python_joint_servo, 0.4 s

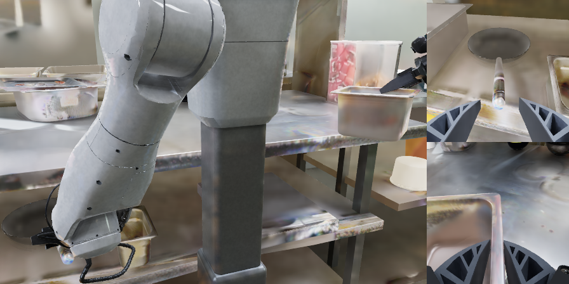R joints 16 64 -27 -93 40 -12 82, 91 -468 433, 66 53 -53, 57 -81 -9, 14. L joints 142 -100 -111 -84 -6 -27 -14, 108 315 166, 82 21 -54, 25 -97 0, 53. Camera -618 240 575, 90 -31 -29, -32 -95 0
right.servo_j([0.282, 1.111, -0.474, -1.618, 0.697, -0.201, 1.425])
right.gripper.move(0.014)
left.servo_j([2.486, -1.743, -1.933, -1.460, -0.112, -0.469, -0.245])
left.gripper.move(0.053)

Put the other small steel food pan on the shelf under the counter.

right.servo_j([0.362, 1.333, -0.589, -1.636, 0.464, -0.293, 1.262])
right.gripper.move(0.000)
left.gripper.move(0.054)
